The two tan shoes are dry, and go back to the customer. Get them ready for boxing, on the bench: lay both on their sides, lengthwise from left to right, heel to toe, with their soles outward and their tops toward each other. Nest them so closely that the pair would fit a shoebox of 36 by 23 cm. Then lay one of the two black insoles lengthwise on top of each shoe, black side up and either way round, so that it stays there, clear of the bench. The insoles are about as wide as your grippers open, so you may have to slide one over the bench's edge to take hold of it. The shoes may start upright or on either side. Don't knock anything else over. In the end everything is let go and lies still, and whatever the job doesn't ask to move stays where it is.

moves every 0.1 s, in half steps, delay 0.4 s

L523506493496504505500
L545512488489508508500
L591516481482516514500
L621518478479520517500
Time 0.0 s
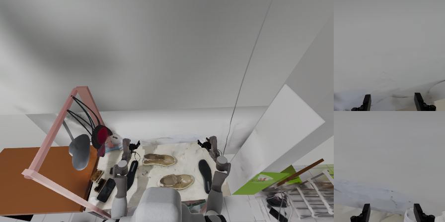C544 R561747416472529591596503529070e558767288 L420745412511528595599501488071e410770281

L642518481481526513500
L646518487480528508500
L642524485480528508500
L631528480479526517500e416426602
L635532462475532524500e431406618
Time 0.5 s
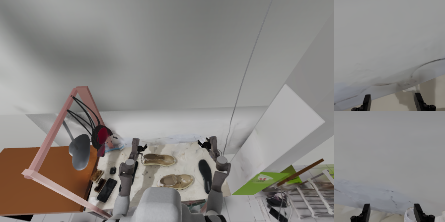C544 R561747416472529591596503529070e558767288 L438751408518543588597508477071e410768286

L645538447472538531500e455394627
L627540423471542544478e466368632
L609536406470544550478e487352631
L570530389471546557475e494330619
L544526379471548561487e509316606
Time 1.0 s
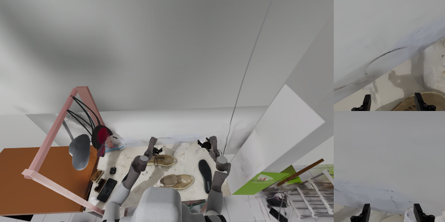C544 R561747416472529591596503529070e558767288 L471757402534558574588507454071e401756304

L511520379473548562493e519296586
L492512386474546560500e537282562
L477506407478542551500
L477508418477542544500
L476506449483530532500e568336483
